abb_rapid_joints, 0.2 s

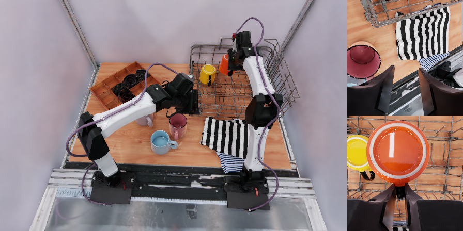R joints 6 127 130 -51 3 2, 554 -259 193, 66 1 -75, 3 -100 1, 12. L joints -51 95 90 -42 0 -41, 254 -53 224, 42 -54 -73, -29 -84 45, 44. Camera -199 11 928, 52 3 -85, 4 -100 -1
T_ROB_R: MoveAbsJ [6.1,126.9,130.1,-51.2,3.3,2.4], vmax, fine, tool0;
T_ROB_R: g_MoveTo 12.4;
T_ROB_L: MoveAbsJ [-51.4,94.5,89.8,-41.6,0.0,-40.8], vmax, fine, tool0;
T_ROB_L: g_MoveTo 43.7;

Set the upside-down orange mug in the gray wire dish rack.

T_ROB_R: MoveAbsJ [6.2,125.9,131.0,-50.7,0.9,0.0], vmax, fine, tool0;
T_ROB_R: g_MoveTo 0.0;
T_ROB_L: MoveAbsJ [-53.6,102.7,96.2,-57.3,-9.6,-37.2], vmax, fine, tool0;
T_ROB_L: g_MoveTo 42.0;
